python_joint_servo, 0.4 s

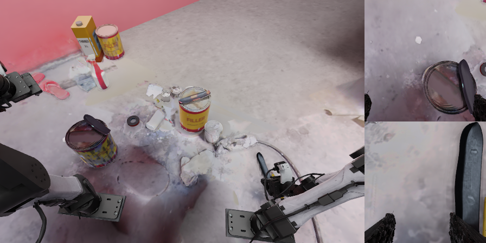R joints -57 122 27 3 -41 -76, 194 -382 89, 53 37 -77, 37 -91 -18, 50. L joints 41 74 84 -68 -4 -6, 222 493 465, 35 39 -85, 75 -67 0, 93. Camera -84 -40 868, 57 7 -82, 12 -99 0
right.servo_j([-0.995, 2.129, 0.471, 0.058, -0.714, -1.335])
right.gripper.move(0.050)
left.servo_j([0.723, 1.289, 1.461, -1.184, -0.061, -0.107])
left.gripper.move(0.093)

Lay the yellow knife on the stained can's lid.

right.servo_j([-1.378, 2.387, 0.642, 0.043, -0.894, -1.704])
right.gripper.move(0.049)
left.gripper.move(0.094)
